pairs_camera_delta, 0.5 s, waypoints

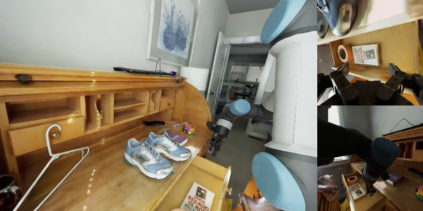R 286 258 683, -49 83 -25, 50 51 70, 85. Camera 571, 10 -96 -24

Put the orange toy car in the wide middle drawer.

position x=-4 y=-105 z=+228 rotation rx=+19.7 ry=+18.2 rz=-16.1 grip=+1
